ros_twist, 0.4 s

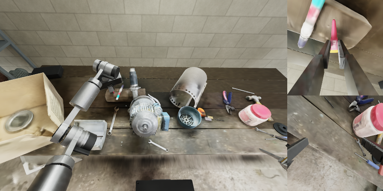R 315 -408 154, 57 -1 -82, 49 -80 36, 92. L 692 405 105, 35 5 -93, -37 93 -9, 12. Camera 204 208 701, 59 -2 -81, -1 -100 2

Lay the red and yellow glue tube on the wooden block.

right_twist: {linear: {x: 0.000, y: 0.000, z: 0.000}, angular: {x: 0.00, y: 0.00, z: 0.00}}
right_gripper: {position: 0.092}
left_twist: {linear: {x: 0.001, y: 0.003, z: -0.037}, angular: {x: 0.02, y: -0.01, z: -0.03}}
left_gripper: {position: 0.000}
